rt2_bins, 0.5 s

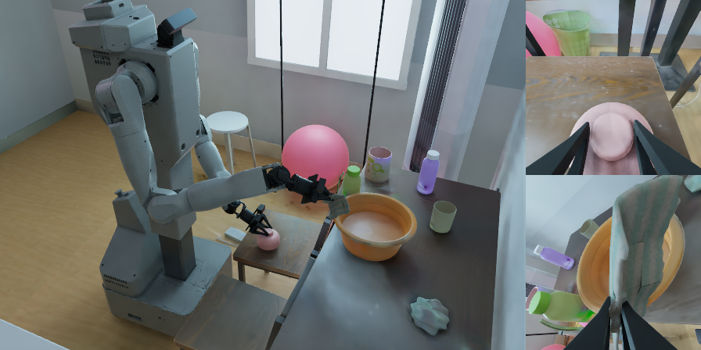R 748 -103 549, 82 35 -45, 1 -80 -60, 9. L 422 134 97, 88 0 -47, 0 -100 0, 45. Base. Camera 1007 -1390 1530, -31 77 -56, 93 37 0

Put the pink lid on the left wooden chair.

0 219 167 114 128 127 128 249 128 127 110 128 128 128 146 128 128 128
